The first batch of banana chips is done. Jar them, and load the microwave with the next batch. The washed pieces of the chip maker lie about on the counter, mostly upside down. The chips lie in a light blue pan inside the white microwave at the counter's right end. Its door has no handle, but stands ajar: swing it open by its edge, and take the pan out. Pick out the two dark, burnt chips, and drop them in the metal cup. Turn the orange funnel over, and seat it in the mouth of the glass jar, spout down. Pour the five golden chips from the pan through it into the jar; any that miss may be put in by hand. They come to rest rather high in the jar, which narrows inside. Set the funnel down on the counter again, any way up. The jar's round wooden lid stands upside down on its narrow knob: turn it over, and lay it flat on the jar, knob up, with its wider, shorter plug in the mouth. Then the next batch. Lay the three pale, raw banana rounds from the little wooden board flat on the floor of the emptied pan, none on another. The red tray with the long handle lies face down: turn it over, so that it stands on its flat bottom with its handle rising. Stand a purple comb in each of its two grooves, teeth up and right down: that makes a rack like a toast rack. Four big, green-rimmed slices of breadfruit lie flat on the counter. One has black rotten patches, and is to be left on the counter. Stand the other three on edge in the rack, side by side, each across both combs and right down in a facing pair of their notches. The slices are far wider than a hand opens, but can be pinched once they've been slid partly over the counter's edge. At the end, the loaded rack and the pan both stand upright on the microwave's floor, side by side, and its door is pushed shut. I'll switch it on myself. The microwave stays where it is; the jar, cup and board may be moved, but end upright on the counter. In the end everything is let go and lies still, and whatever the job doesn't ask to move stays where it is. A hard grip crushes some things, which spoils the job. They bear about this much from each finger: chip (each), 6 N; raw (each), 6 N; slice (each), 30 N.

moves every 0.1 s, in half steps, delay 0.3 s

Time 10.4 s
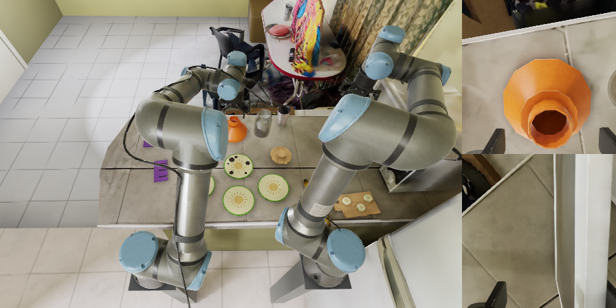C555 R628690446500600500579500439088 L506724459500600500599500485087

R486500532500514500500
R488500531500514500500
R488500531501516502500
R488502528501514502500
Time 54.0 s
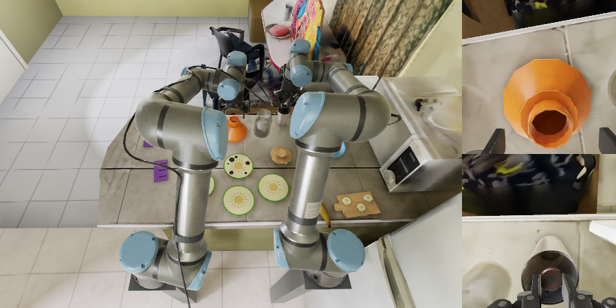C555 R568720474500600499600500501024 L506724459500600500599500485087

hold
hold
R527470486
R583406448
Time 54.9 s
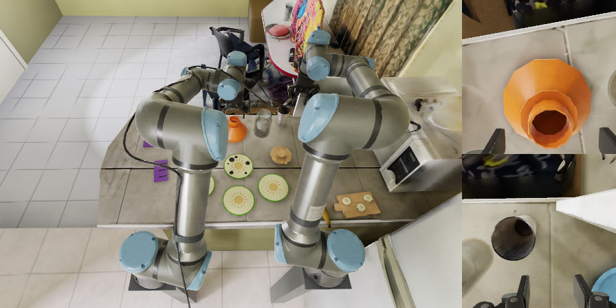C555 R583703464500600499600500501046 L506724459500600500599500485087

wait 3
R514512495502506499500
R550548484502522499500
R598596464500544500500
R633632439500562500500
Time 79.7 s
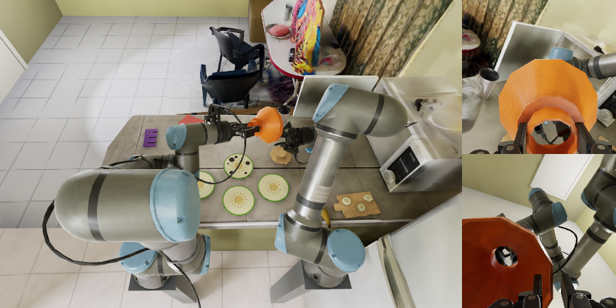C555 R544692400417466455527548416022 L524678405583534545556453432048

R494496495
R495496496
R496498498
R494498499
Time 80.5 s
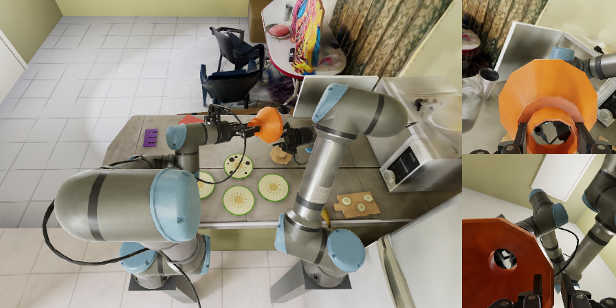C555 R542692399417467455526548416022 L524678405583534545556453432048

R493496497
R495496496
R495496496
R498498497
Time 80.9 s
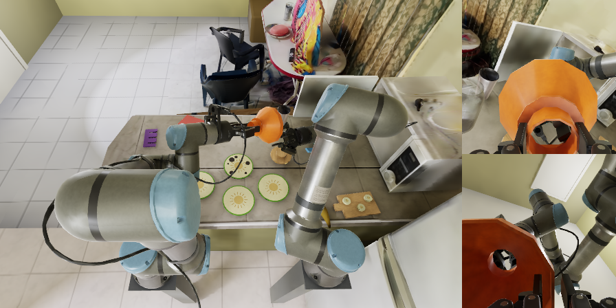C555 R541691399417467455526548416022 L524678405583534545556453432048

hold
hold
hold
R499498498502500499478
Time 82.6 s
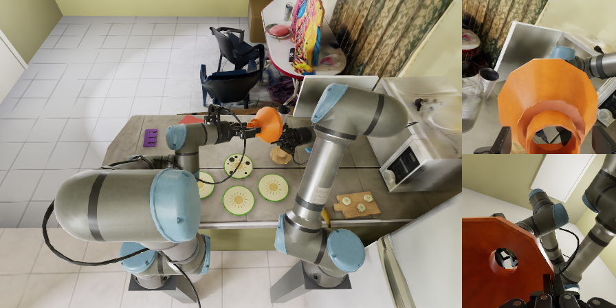C555 R541691398417468455526548416004 L524678405583534545556453432082

hold
hold
L488494494
L462484481
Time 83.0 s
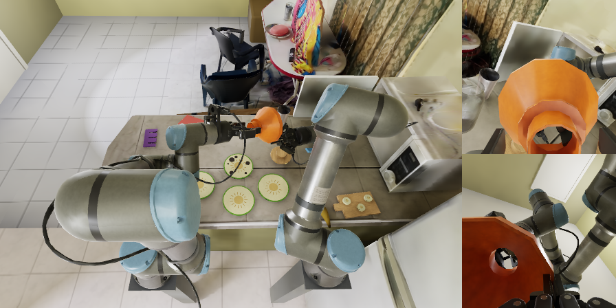C555 R541691398417468455526548416004 L524678405583534545556453432087

L438474468
L445476471
L471486484
L492496496
hold
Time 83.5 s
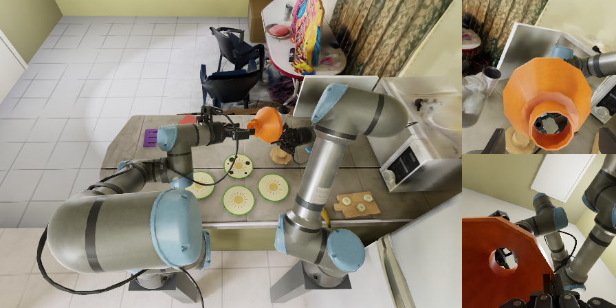C555 R541691398417468455526548416004 L517675402583534545556453432087

hold
hold
hold
L496502505497498500500
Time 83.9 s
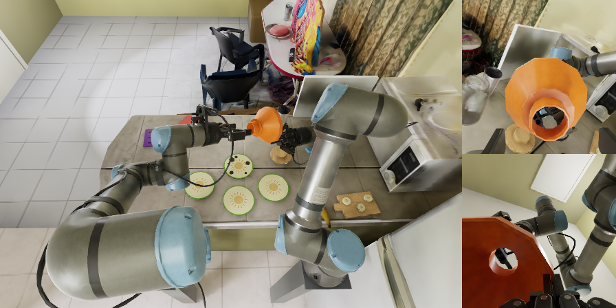C555 R541691398417468455526548416004 L515674400583534545556453432087

L490502517494496499500
L479504535490494500500
L467506553484494502500
L456508566478492501500
L446510576473490500500
L435512581470488499500
L428512584467486499500
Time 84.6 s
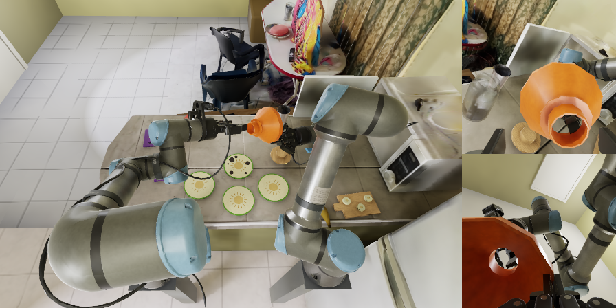C555 R541691398417468455526548416004 L510675407581538545559448438087

L421512582464486499500
L415512576462486498500
L410510570460488496500
L408508561461486494500
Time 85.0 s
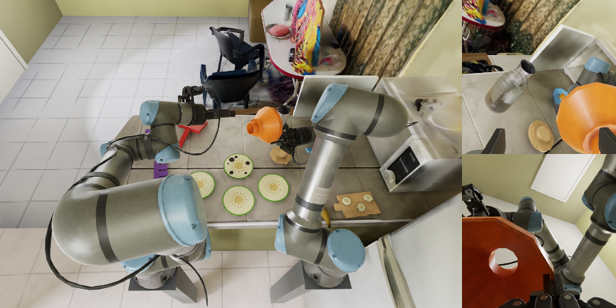C555 R541691398417468455526548416004 L499677421578546543562437454087

L410504553461488494500
L411500544463488492500
L414496535463490492500
L420494526466490490500
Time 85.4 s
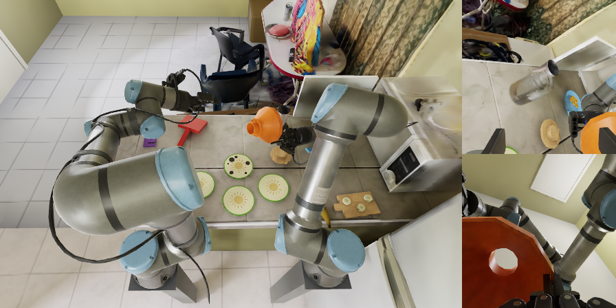C555 R541691398417468455526548416004 L482679434576554537563426477087

L428492517469492491500
L437492511473492493500
L446490507475494493500
L456490504481494494500
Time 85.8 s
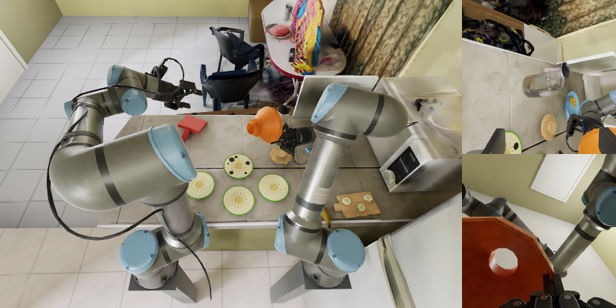C555 R541691398417468455526548416004 L467678440577557529560420499087

L468492503486496495500
L481496501490498497500
L491498501
hold
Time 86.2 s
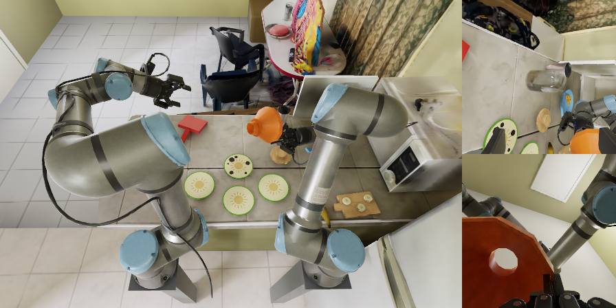C555 R541691398417468455526548416004 L458676441579557524556418513087

hold
hold
hold
R500504500509496499496
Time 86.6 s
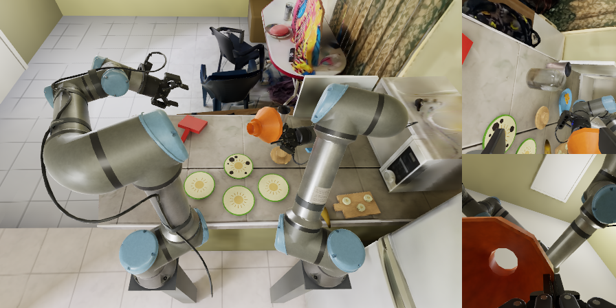C555 R541691398417468455526548416004 L456675441579557522555418516087

R505510504535486494496
R514522512571468489496
R525528534602452484496
R534528567621440480496
R541510608628434476496
R540484641625434472496
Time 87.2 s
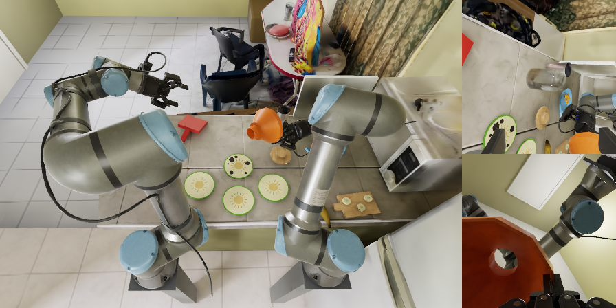C555 R542693400423487438538568437004 L456675441579557522555418516087

R532454657612440471496
R520436641590454475496
R510444596558472485496
R503472542527488493496
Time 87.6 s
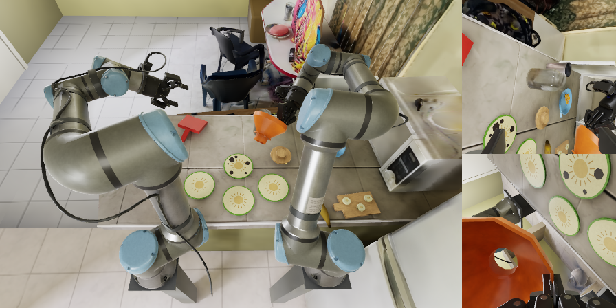C555 R549694420456554428560577520004 L456675441579557522555418516087

R500492510506496498496
R498500501
hold
hold
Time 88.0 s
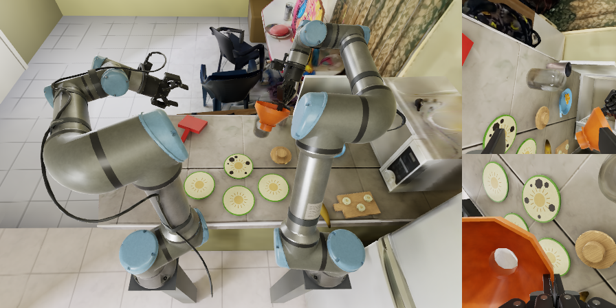C555 R552686436473579445560559554004 L456675441579557522555418516087

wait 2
R501506509504498499496
R501514529515494497496
R502526558529488492496
R500532586541482488496
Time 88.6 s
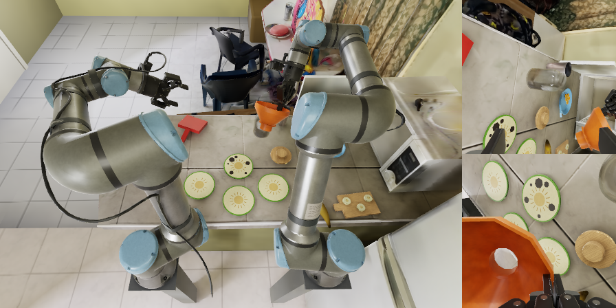C555 R551686436474579445560558555004 L456675441579557522555418516087

R500528606550478484496
R497520618553476484496
R494508618552478483496
R491496607548482485496
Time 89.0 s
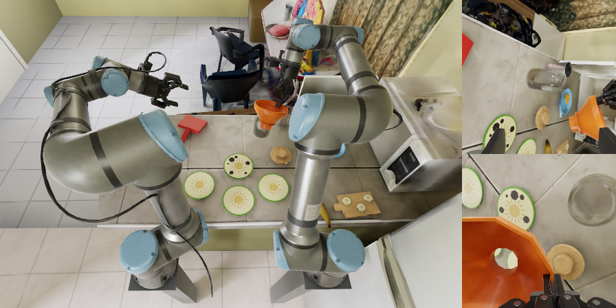C555 R552691448482590459558543569004 L456675441579557522555418516087

R490492586538486488496
R493492552524492492496
R495492524512496496496
R499498506
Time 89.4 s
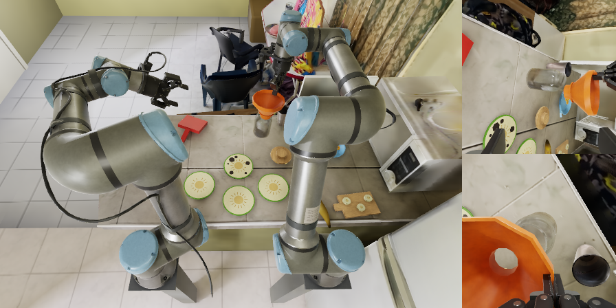C555 R550693468496599489551512585004 L456675441579557522555418516087

R500496500
R502496499
R502496499
hold
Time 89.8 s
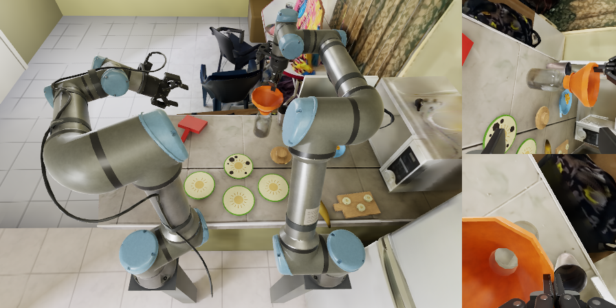C555 R550692473498600496549504587004 L456675441579557522555418516087

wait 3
R500506500
R500512500
R500518500
R500518500
R500516500
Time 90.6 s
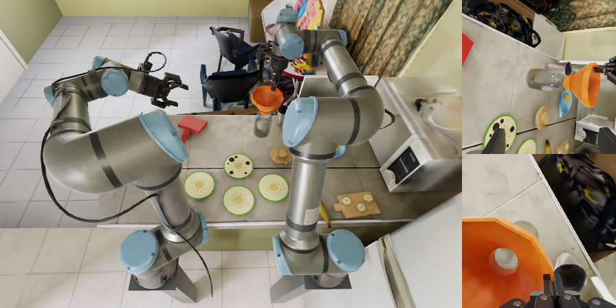C555 R550692473498600497548504587004 L456675441579557522555418516087

R500516500
R500514500499500498496
R500516500
R500514500
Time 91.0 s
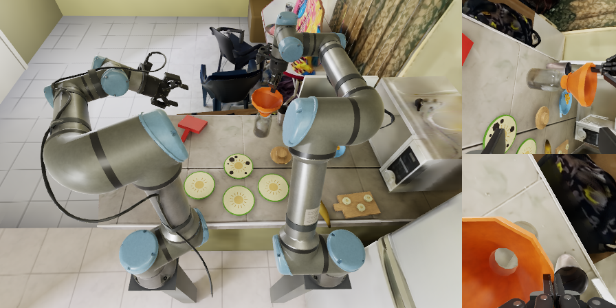C555 R550695473498600497548503587004 L456675441579557522555418516087

R498514501
R497512500
R497512500
R497510500
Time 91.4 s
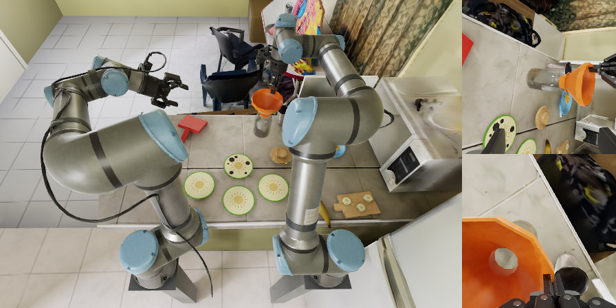C555 R550696473499600497548503587004 L456675441579557522555418516087

R498510501
R497512500
R497512500499500498496
R497510500
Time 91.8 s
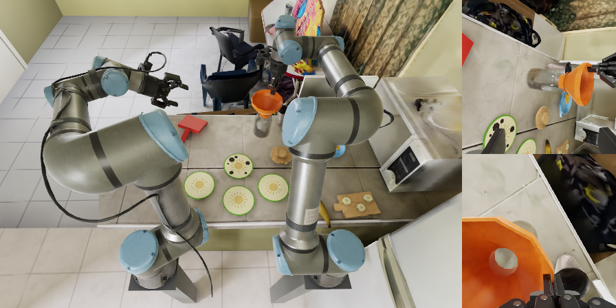C555 R550697473499600497548503587004 L456675441579557522555418516087

R498510501
R498508501
R498510501
R499510498
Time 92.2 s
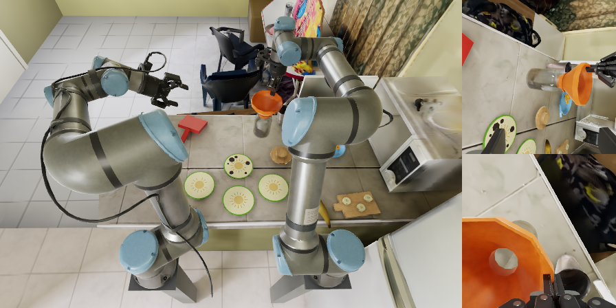C555 R550699473500600497548503587004 L456675441579557522555418516087

R499512498
R499510498
R498506501
hold
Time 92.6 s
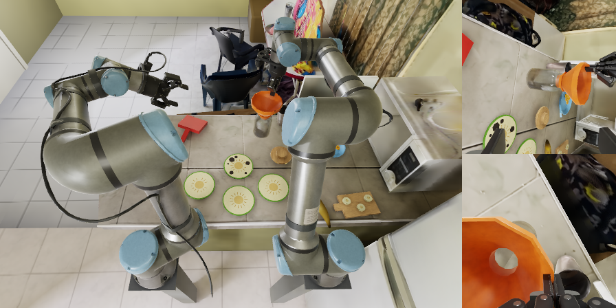C555 R550700473500600497548503587004 L456675441579557522555418516087

hold
hold
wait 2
R499500498502500499540
R499500498502500499540
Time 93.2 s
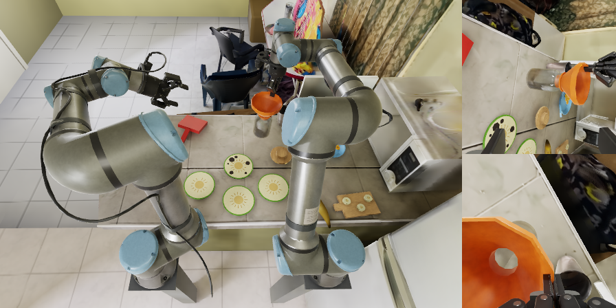C555 R550700473500600497548503587004 L456675441579557522555418516087

R500486500500500500540
R500472500500500500530
R500466500500500500518
R502468499500500500505
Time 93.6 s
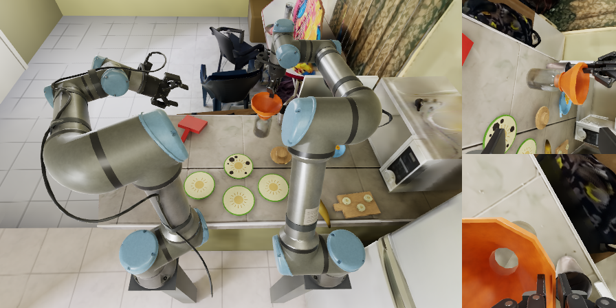C555 R550701473500600497548503587022 L456675441579557522555418516087

R501468502
R500480500
R502492499
hold
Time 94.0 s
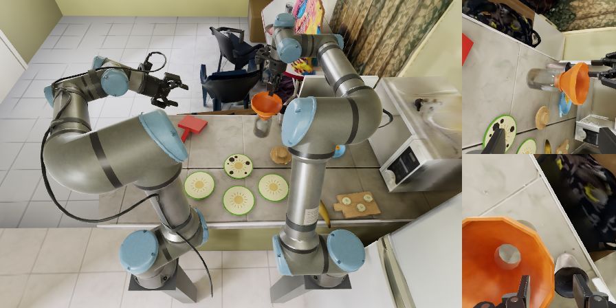C555 R550695473500600496548503587046 L456675441579557522555418516087

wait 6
R505500496502502499500
R517498486504510495500
R534494468506524488500
R551492451510536483500
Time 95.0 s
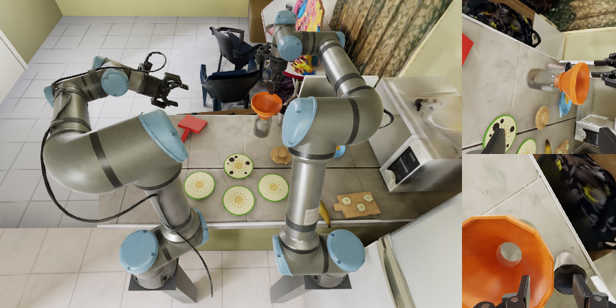C555 R550693473500600497548503587046 L456675441579557522555418516087

R564492434515546479500
R575492419521552478500
R581494404525558477500
R583496393528560477500
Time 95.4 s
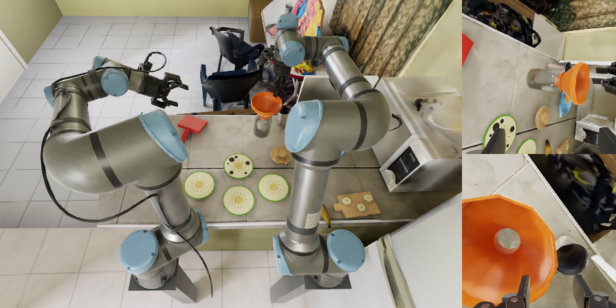C555 R556693467507600501562495579046 L456675441579557522555418516087

R582502384529562479500
R578504382530560481500
R572508384532558482500
R563510393530550483500
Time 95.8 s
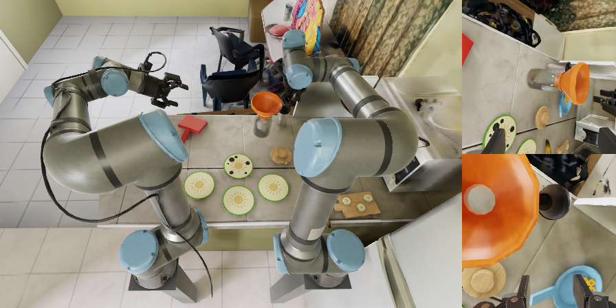C555 R571692449524597511583474549046 L456675441579557522555418516087

R553512405527542486500
R538510426520532490500
R523506454514522495500
R510502480506510498500
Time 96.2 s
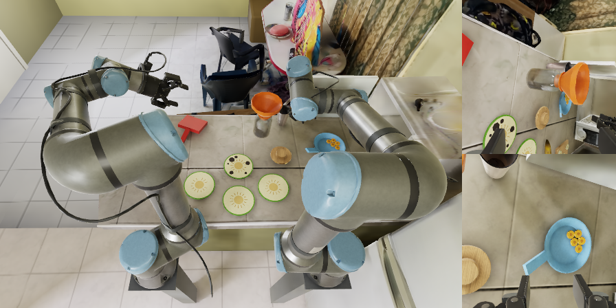C555 R584694428539590518590458512046 L456675441579557522555418516087

R504500495
hold
hold
hold
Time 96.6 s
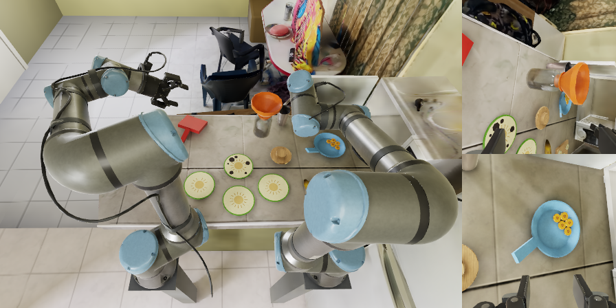C555 R588695420545587520589455497046 L456675441579557522555418516087

hold
R501504502
R501514509504506499500
R504528516509514496500
R505542524517524493500
R504554526521528492500
R503562528529532492500
R501568526533536491500
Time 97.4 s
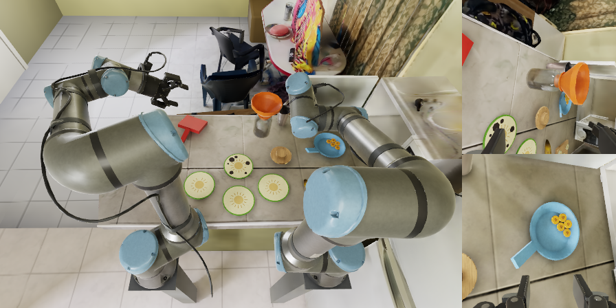C555 R588698422547586521588454490046 L456675441579557522555418516087

R500572520539540492500
R499574513541540492500
R499574506543540494500
R497570500545540494500
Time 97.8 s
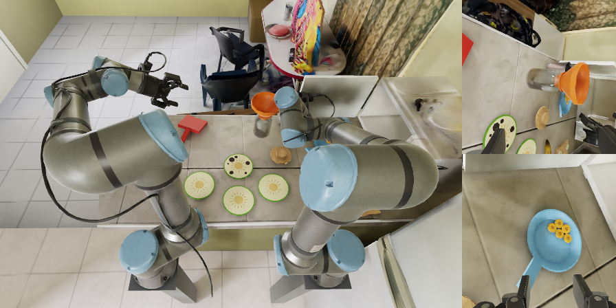C555 R589707426555580524582453468046 L456675441579557522555418516087

R497566492546538496500
R497558482549534497500
R498552477545532497500
R497544475543528498500
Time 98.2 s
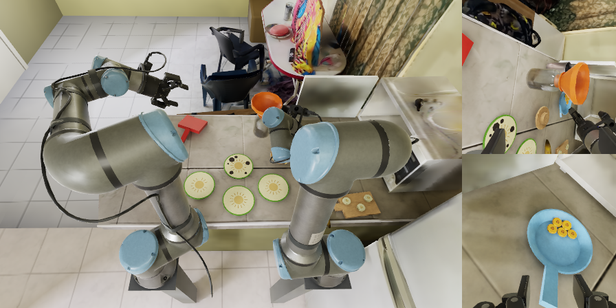C555 R589720428566570529567463436046 L456675441579557522555418516087

R497536475537524500500
R498526477533518501500
R499518481524514500500
R499512488514508499500
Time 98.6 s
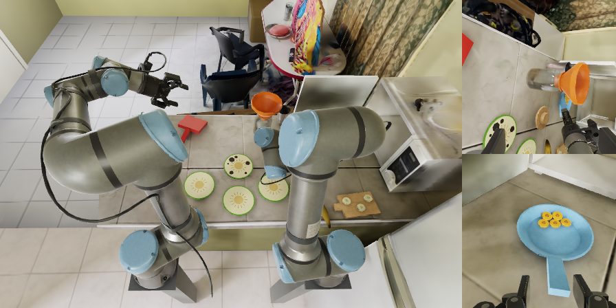C555 R589731423574558534549487414046 L456675441579557522555418516087

R498506494506504501500
hold
hold
hold
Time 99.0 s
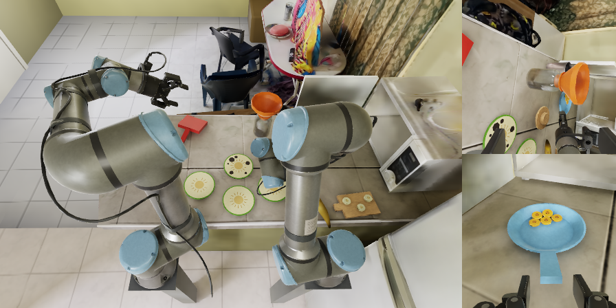C555 R589734420577553536542500409046 L456675441579557522555418516087

hold
R505504504
R512508506
R516512508
R516512508
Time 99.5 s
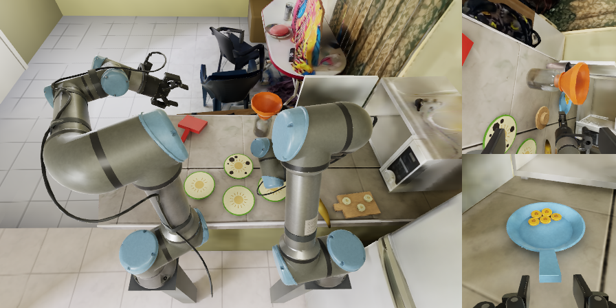C555 R589734420577553536542500409046 L456675441579557522555418516087

R513510508
R512510506
R511508505
R511508505
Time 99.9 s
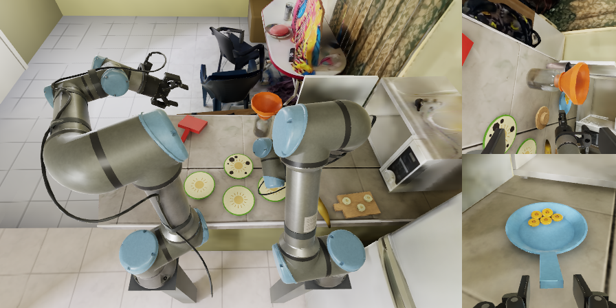C555 R591736421577553536542500409046 L456675441579557522555418516087

R511506505
R508508504
R508506504
R505506504
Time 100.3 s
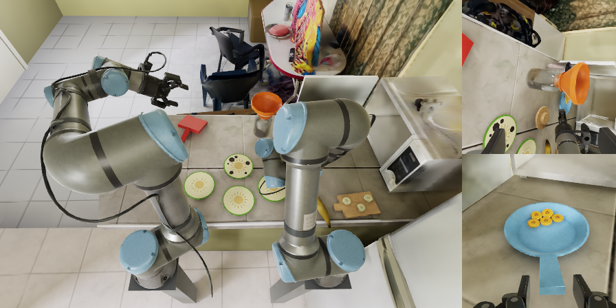C555 R593737422577553536542500409046 L456675441579557522555418516087

R507504503
R505506504
R507506503
R505506504
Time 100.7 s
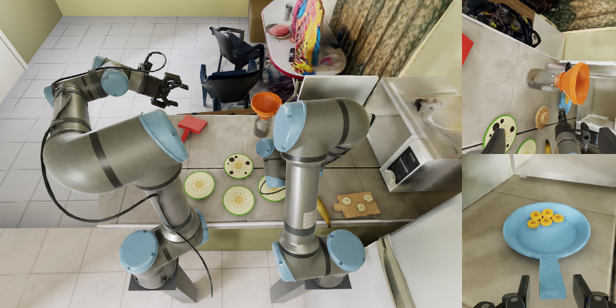C555 R594738423577553536542500409046 L456675441579557522555418516087

R504504502
R504504502
R504504502
R507504503
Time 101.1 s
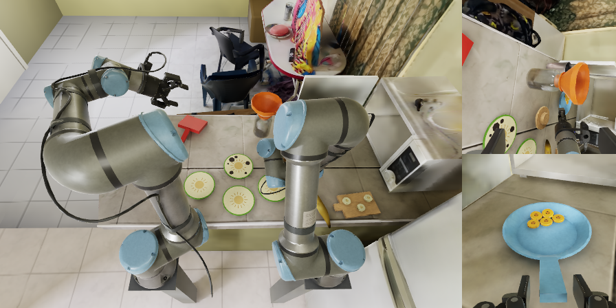C555 R595738423577553536542500409046 L456675441579557522555418516087

R505504504
R505504504
R505506504
R504504502
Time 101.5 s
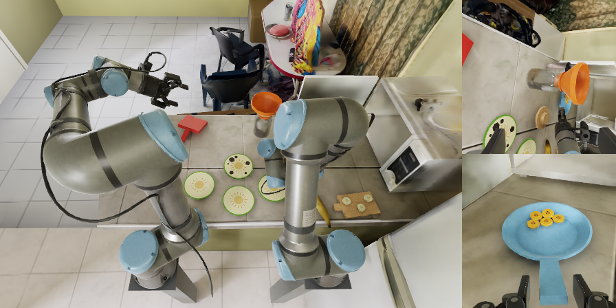C555 R596739424577553536542500409046 L456675441579557522555418516087

R503504500
hold
hold
hold
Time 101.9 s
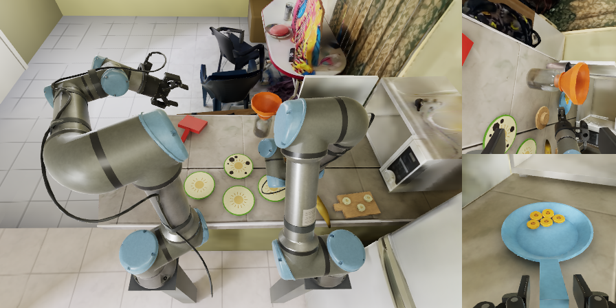C555 R596739424577553536542500409046 L456675441579557522555418516087

R501502502499500498460
R501500502499500498460
R501498502500500500460
R499500498500500500471
R500500500500500500475
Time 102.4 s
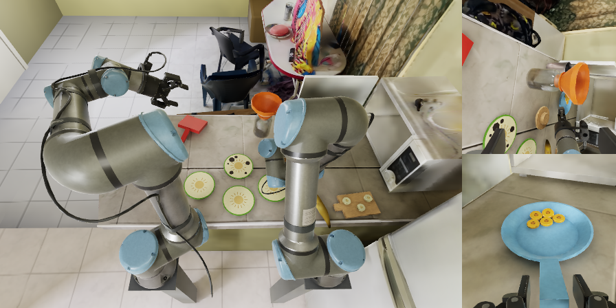C555 R597739424577553536542500409038 L456675441579557522555418516087

R500500500500500500475
R500498500500500500475
R500488500
R500476500
